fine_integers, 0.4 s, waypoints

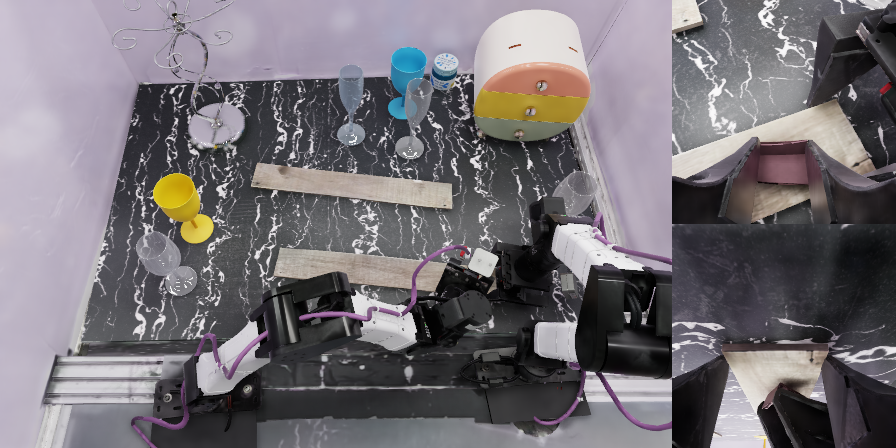R 172 -275 12, 3 15 -99, -98 20 0, 69. L 184 -222 34, 80 -52 -30, -55 -84 0, 36. Camera -174 47 962, 47 -1 -88, -8 -100 -3
17228,-27486,1172,-19047,23407,1528,6866,18419,-22179,3392,22005,-6572,16066,3570

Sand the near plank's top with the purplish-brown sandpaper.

17043,-27652,79,-18970,23720,1440,5086,19068,-16595,1981,22702,-7739,16476,0
